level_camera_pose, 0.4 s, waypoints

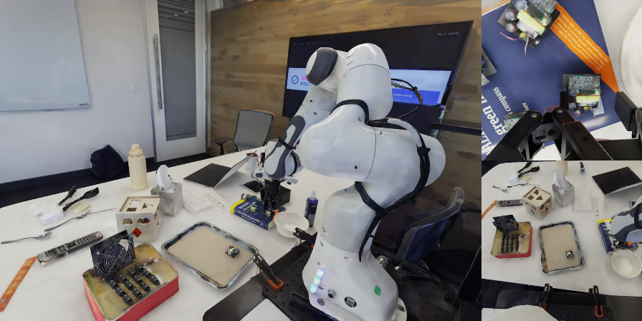R 169 597 956, 0 100 -2, 52 -2 -86, 51. Camera 664, 2 35 94, 100 -6 0
R542649489500600498552498414051

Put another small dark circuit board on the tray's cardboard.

R541652490500600499551499414052
